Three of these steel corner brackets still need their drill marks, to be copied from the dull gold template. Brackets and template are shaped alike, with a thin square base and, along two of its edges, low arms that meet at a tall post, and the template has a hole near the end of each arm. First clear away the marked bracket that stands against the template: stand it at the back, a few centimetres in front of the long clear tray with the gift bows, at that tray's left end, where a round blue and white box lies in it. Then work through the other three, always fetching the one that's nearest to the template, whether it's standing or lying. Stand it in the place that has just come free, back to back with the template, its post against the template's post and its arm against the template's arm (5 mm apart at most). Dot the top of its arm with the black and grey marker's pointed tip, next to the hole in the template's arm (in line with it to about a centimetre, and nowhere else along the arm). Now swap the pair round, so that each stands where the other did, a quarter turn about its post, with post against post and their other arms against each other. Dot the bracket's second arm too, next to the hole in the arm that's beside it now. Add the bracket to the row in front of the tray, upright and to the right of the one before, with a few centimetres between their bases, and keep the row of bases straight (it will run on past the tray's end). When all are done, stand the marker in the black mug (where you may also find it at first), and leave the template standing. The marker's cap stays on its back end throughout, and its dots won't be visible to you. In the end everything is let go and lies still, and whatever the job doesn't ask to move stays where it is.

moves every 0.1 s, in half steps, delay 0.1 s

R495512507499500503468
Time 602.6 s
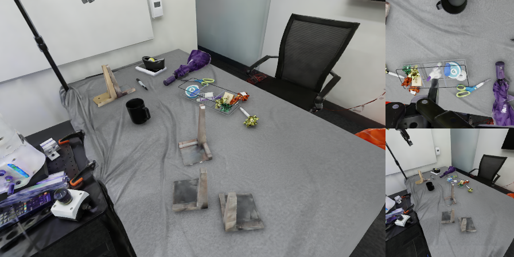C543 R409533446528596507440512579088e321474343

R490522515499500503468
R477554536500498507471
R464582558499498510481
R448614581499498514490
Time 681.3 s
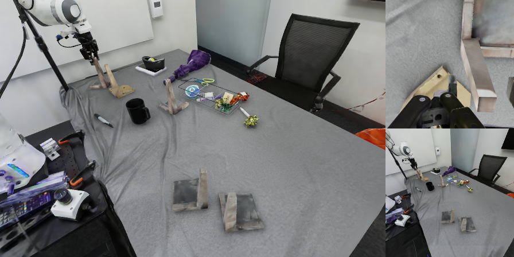C543 R353614517500600504507496600056e350493409

hold
hold
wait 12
R498498497500500500460
R498498497500500500460
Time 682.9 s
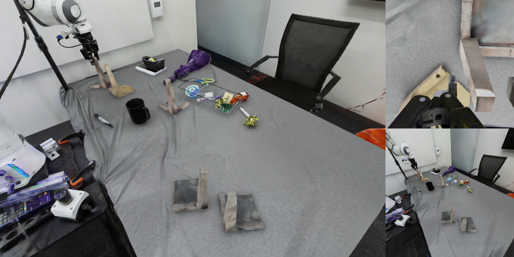C543 R353614518500600505507495600053e350493409

R498498497500500500460
R498500497500500500460
R498500497500500500467
R498502497500500500476
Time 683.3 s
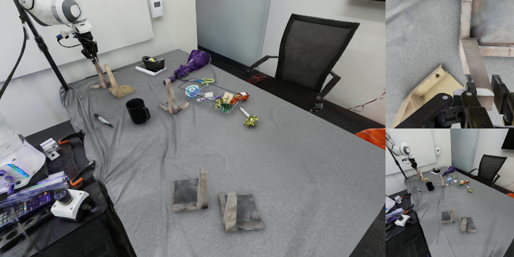C543 R353614518500600505507495600019e350493409

R498502497500500500481
R498502497500500500481
R498502497500500500481
hold
hold
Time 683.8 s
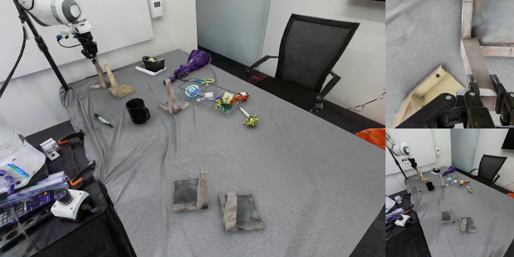C543 R353614517500600505507495600019e350493409

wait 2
R499488498
R499472498
R504450486498490501490
R508426474498482501490
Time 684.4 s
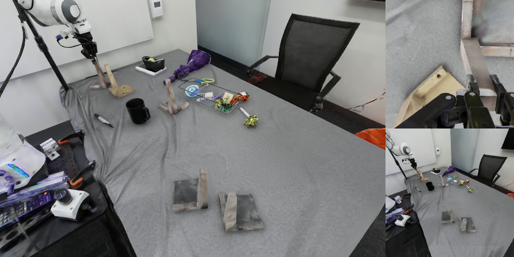C543 R352614516500600505507495600019e350492407

R520404440500458500490
R532390408501438502490
R549406372501422502490
R558426349501414502490
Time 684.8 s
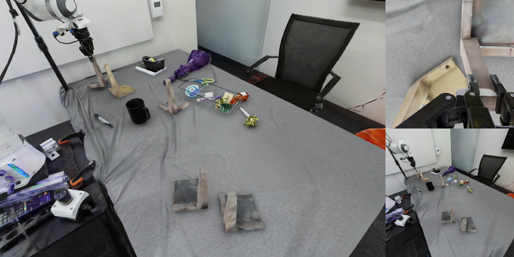C543 R355605507500600503483497598019e350485399

R569468344502416503490
R576500352503418505490
R576526391507434505490
R571538431507446505490
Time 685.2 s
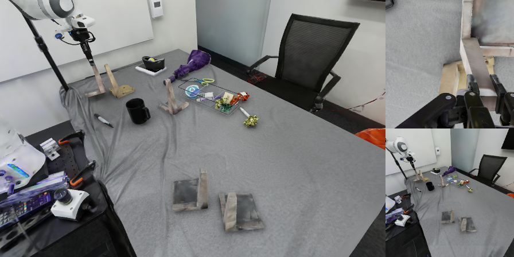C543 R367606483498600500446499584019e351478386

R553530481509466504490
R541518518509480504490
R529504541509490504490
R526500552509492504490
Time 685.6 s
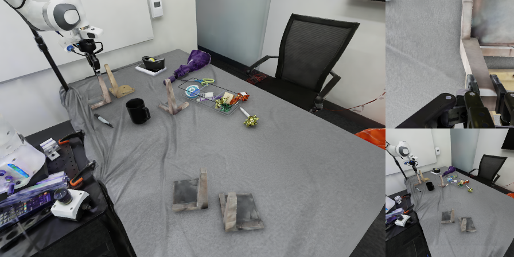C543 R373613477498600500436498577019e353477384

R526496552506494503490
R525498550506496503490
R523498547505496504490
R521498544505498504490
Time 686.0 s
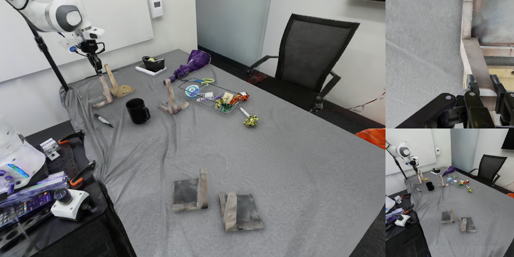C543 R374613479498600501435498576019e354478385

R520498539505498504490
R519496537
R518496536
R517496537
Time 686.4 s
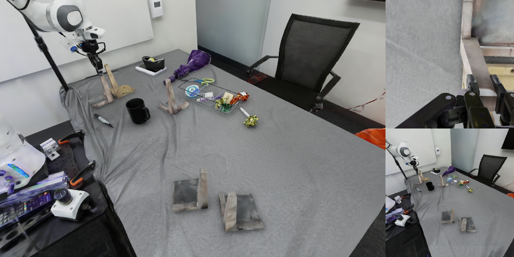C543 R374613479498600502435497576019e354478386

R516496535
R512496528
R504494519
R500494507
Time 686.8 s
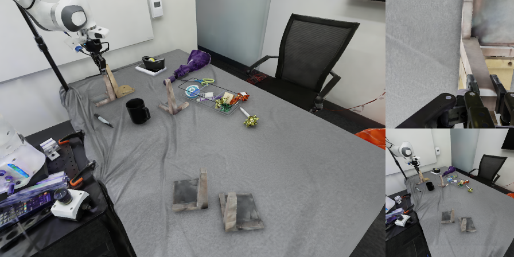C543 R377614484496600503434495575019e356479388

R496494500
R495494496
R495494496
R495494496499500498540
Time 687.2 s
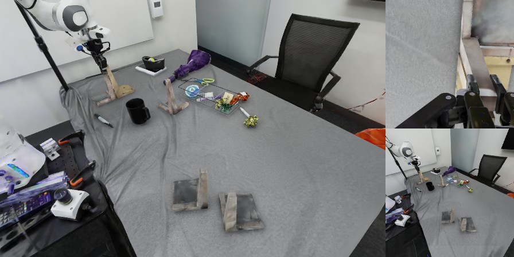C543 R377614484496600503434495575019e356480388

R495494496499500498540
R495494496499500498540
R495498491497500499534
R496504486497500499525
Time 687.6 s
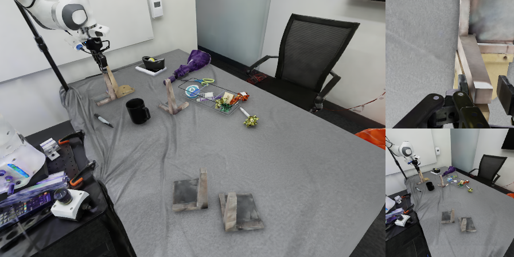C543 R377612485496600504434494575046e356480388

R497508488497500499516
R498508489497500499507
R499506491
R500504493
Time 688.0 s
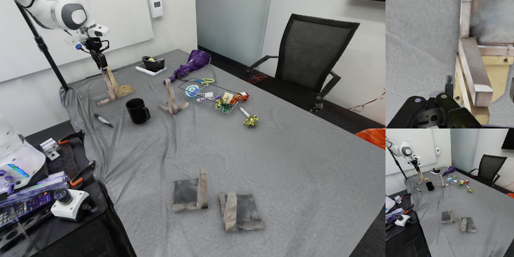C543 R376612484496600503434495575062e355479388

R501504495
R501502497
hold
hold
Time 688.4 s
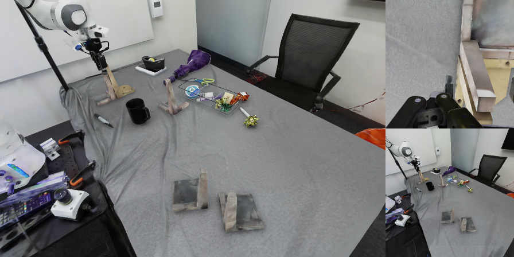C543 R376613483496600502434495575062e355479388

hold
R503484501
R502468499499498498500
R492458482494480494500
R484452465487464489500
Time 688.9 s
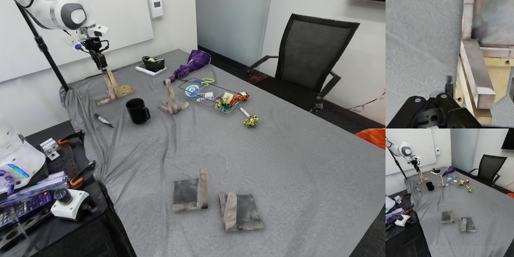C543 R376611483497600502433497574062e354479386

R469478442478438483500
R459508425472418479500
R461544409465404479500
R469568402460400479500
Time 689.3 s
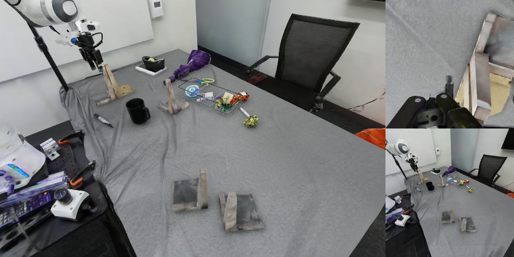C543 R372609474510599490412513546062e351477384

R493582400453398483500
R514590404451400487500
R530596409445402493500
R537600412440406496500
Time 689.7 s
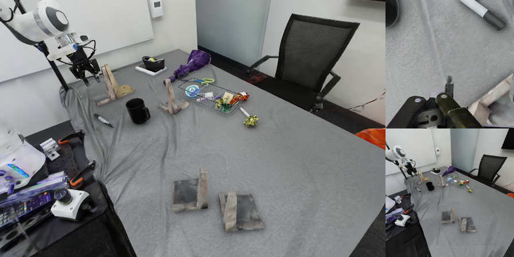C543 R372621458529593477404529494062e351478387

R531600413433408500500
R520596415428410503500
R508596419425416506500
R503598425426420508500
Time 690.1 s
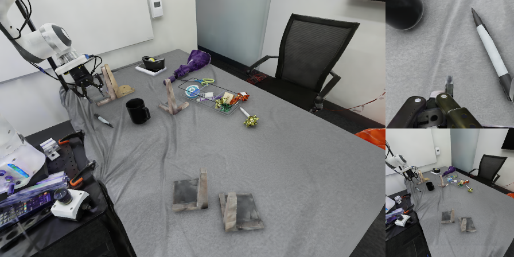C543 R377634443545581463419520445062e353484396

R499594447442438508500
R498592469457456506500
R499574491473476506500
R501558506484486505500
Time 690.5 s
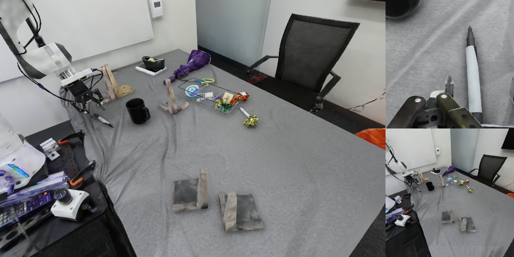C543 R376645434554573458436504424062e354491406

R504542514490492503500
R503532517493494504500
R502524515495496503500
R501520513495498503500
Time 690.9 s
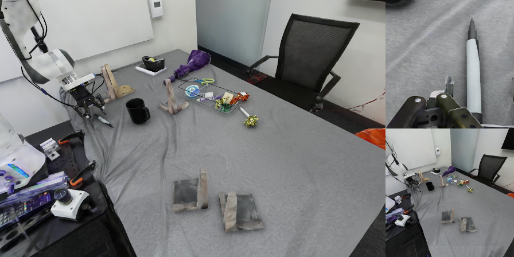C543 R377649434555572458437502422062e355495410

R500516512495498503500
R500514512495498503500
R499514510495498503500
R499514510495498503500
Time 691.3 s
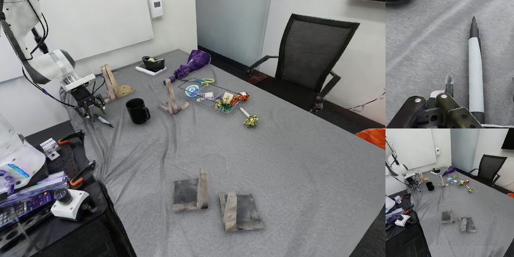C543 R377650435555572457437502422062e355496411

R498512508
R498510504
R497506502
hold
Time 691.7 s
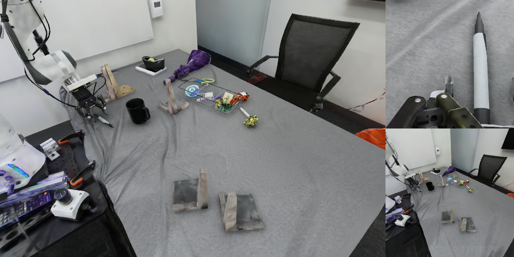C543 R377652436555572457438500421062e355497412

R496498498
R498496497
R498496497
R499496498
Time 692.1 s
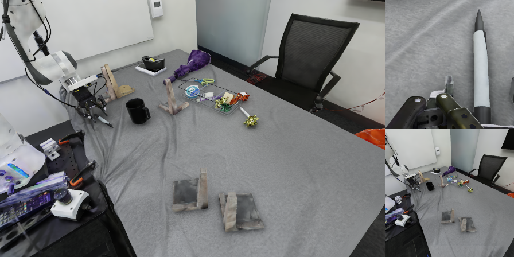C543 R377652436554572456438499422062e355497412

R499496498
R500496500
R500496500
R500496500
R500496500
R500496500
R502496499
R502496499
R501496497
R501498497
R500498496
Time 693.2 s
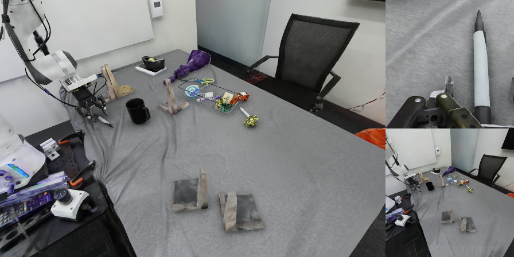C543 R377651436554572456438500422062e355497412

R500500496
R500500496
R500500496500500500460
R499500498500500500460
R499500498500500500460
R500500500500500500460
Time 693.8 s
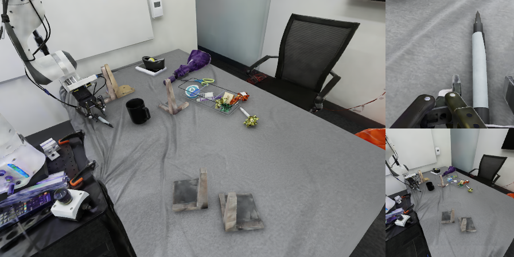C543 R377651436554572456438499422039e355497412

R500500500500500500461
R500500500501500502470
R500500500501500502480
R500500500501500502486
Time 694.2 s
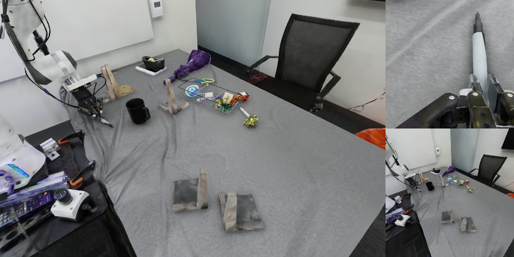C543 R377651435554572456438499422014e355497412

R498500501501500502486
R498502501501500502486
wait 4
R500488504503502498490
R500474507505504497490
R495452531523520491490
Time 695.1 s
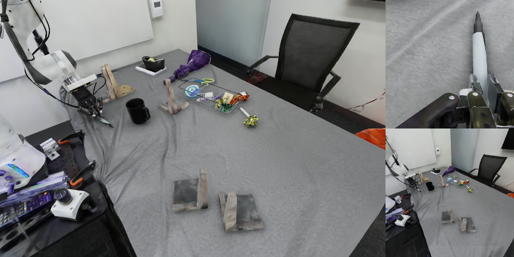C543 R377650436554572457437500422014e355496411

R488436551539534484490
R484434576560550477490
R478440589573560470490
R470448596579568468490
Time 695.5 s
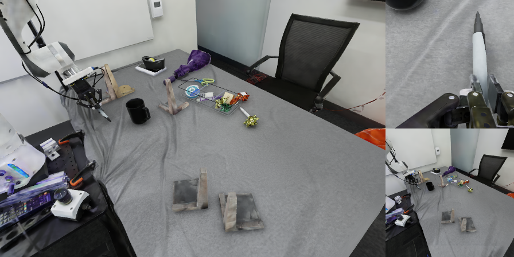C543 R376642446552577464424522439014e353491406

R463456600581572469490
R458456603581576472490
R454452608580576474490
R448446609580578479490
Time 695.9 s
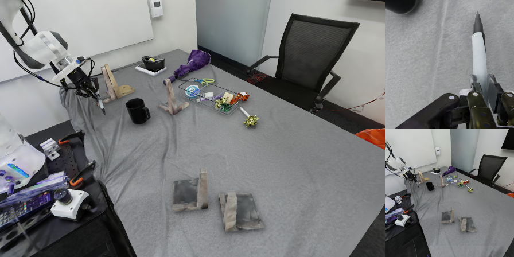C543 R370635460552583478415549483014e349487402

R441440610580578482490
R443438609580580486490
R448436609579580489490
R469444610579580493490
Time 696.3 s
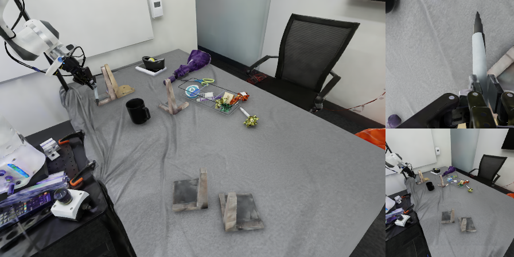C543 R361625476552585492422551536014e345485399

R489450613580582495490
R520464615581582500490
R545474617579580501490
R553492608572570500490
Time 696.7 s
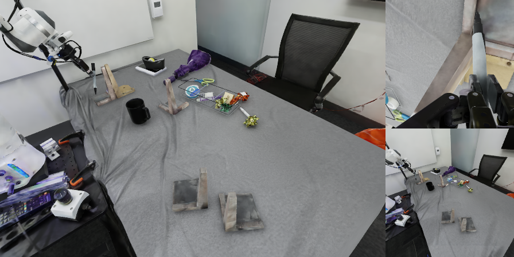C543 R361616491550586506445526580014e344484398

R553508599563562501490
R533532573544544500490
R518552554527528498490
R505556536514516496490
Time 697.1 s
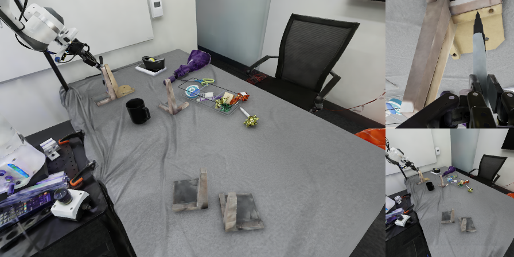C543 R368616500551585515468503595014e345486400

R501552530509508495490
R499544526506504494490
R501536522504502495490
R503528521504502495490
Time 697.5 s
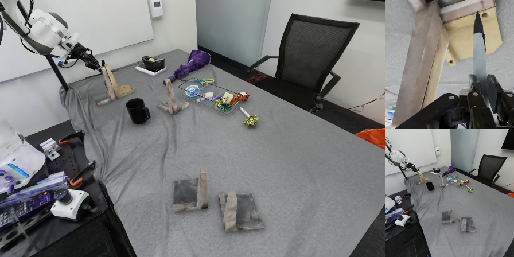C543 R367620501551585515470501595014e345488403

R503522521504502495490
R503518521504502495490
R502518520504502495490
R502518520503502494490
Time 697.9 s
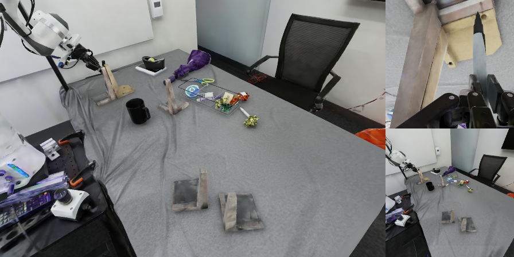C543 R368621502551584516471500596014e345489405

R502518515
R502514511
R501506506
R504498502
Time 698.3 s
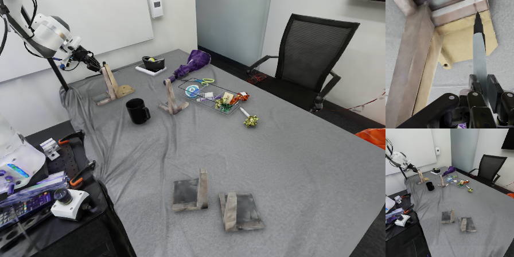C543 R367624504553583516471499596014e344491407

R503494498
R502492496
R501494495
R501496495
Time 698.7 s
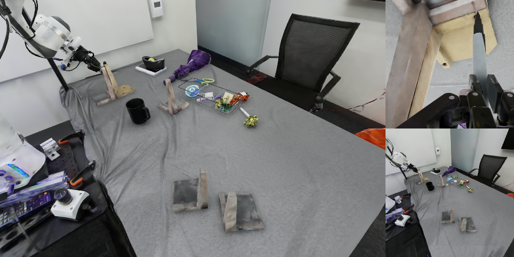C543 R368624504554583516472500596014e344491407

R500496496
R500496496
R500496496
R500496496
R500496496
R500496496
R499498494
R499500494
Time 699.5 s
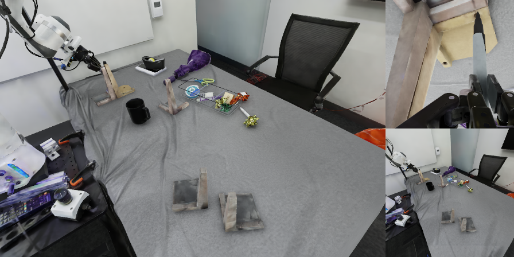C543 R368623504554583516472500596014e344491407

R499500494
R499500494
R498500497
hold
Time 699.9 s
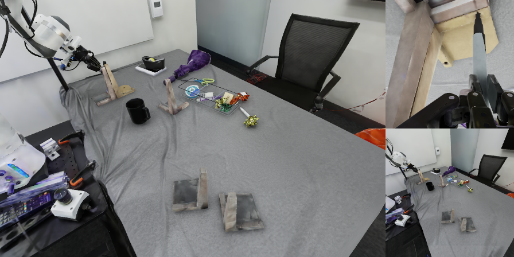C543 R368623504554583516472500596014e344491407

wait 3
R498504501
R496508500
R496510500
R496514500
R497516502
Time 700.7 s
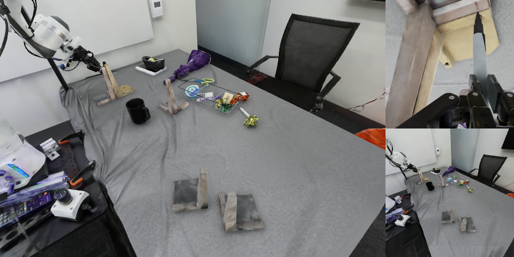C543 R368623503554583516471500596014e344491407

R498518504
R499520505
R500522507
R500524507
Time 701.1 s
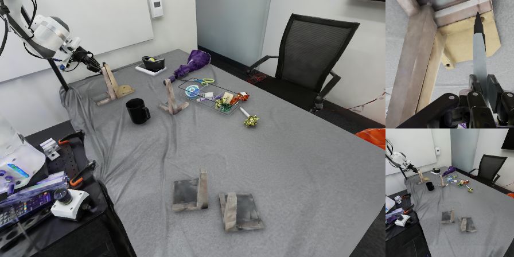C543 R367624503554583515471501596014e344491407

R499526510
R499526510
R499528510
R499530510
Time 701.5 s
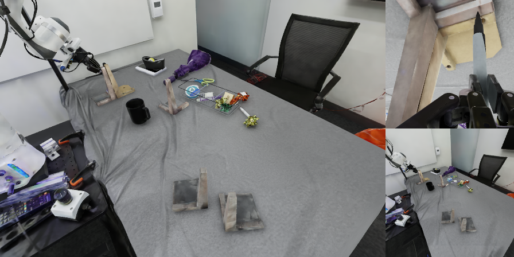C543 R368625502554583515471501596014e344491407

R500500500500500500490
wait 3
R498486497497498499490
R495474491493494500490
R482468469476478498490
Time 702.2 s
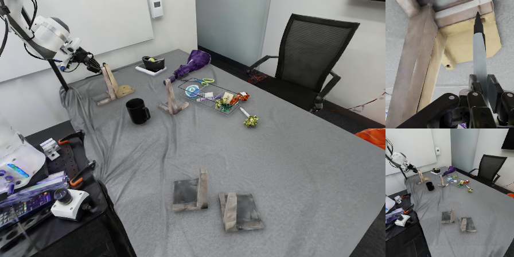C543 R367624502554582516470502595014e344490406

R470468448457462497490
R456484424438446497490
R447498408426436496490
R461516398418430499490
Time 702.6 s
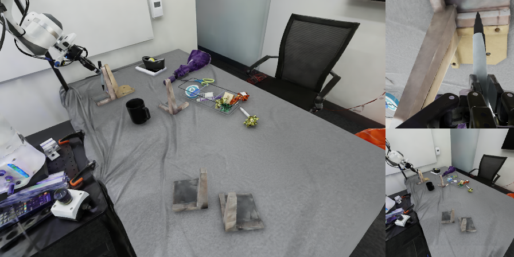C543 R362620494555583508450526582014e343488403

R479528392415426501490
R509538388415426505490
R533542389415426510490
R550542388416428514490
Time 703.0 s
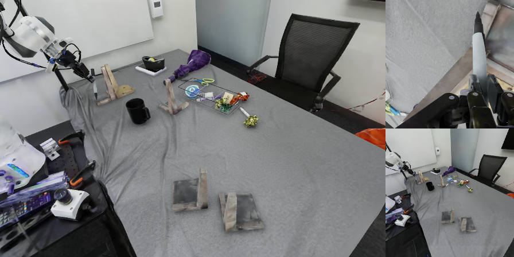C543 R360625478556583493426554541014e343486402

R559540387415428517490
R560540389417430520490
R556540389416430523490
R545540391417430528490
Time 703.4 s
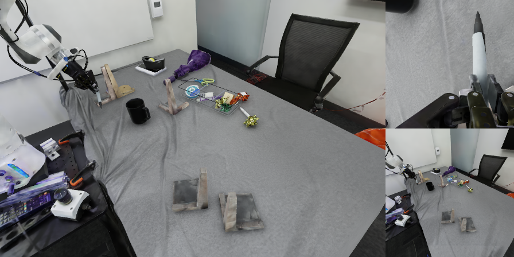C543 R370632461556580478417554487014e348486401

R537542393416430530490
R526548397415432533490
R521552400416434535490
R515562418428444532490
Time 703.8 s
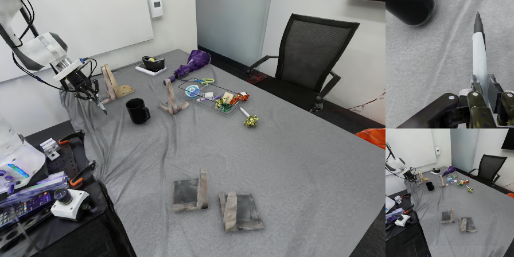C543 R376637444556575465425527439014e351488403

R512568433438454529490
R508566463460470519490
R505564488476482511490
R503552505490492506490
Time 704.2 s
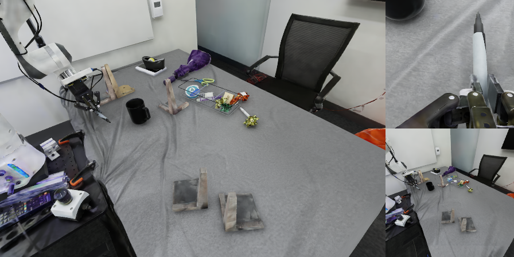C543 R377644434556571456437503423014e354492407

R503542517496496505490
R503532521
R504524523
R504520523
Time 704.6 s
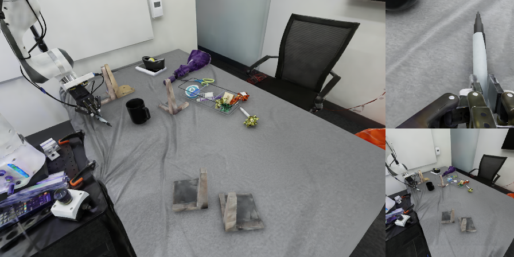C543 R377648433556570456438500422014e355494409

R505518520
R505516520
R505516516
R504514511
